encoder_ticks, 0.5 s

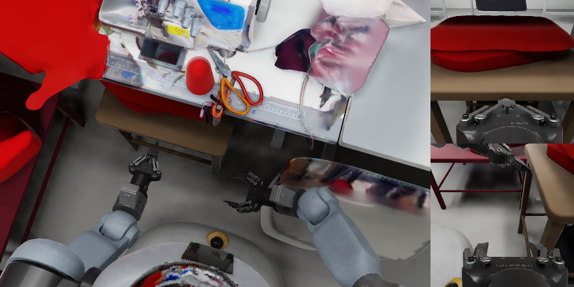R joints -46 61 -31 61 2 14 -37, 284 1 -266, 0 76 -65, 100 0 0, 70. L joints 83 -71 -8 -72 -20 -19 -14, 347 234 -247, 87 0 -49, -1 -100 0, 0. Camera 129 -4 1173, 18 5 -98, 28 -96 0
1526,2748,1699,2745,2076,2202,1629,70,2997,1237,1951,1225,1816,1831,1885,0

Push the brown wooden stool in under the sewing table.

1526,2748,1699,2745,2076,2202,1629,70,2995,1235,1948,1216,1817,1824,1882,0
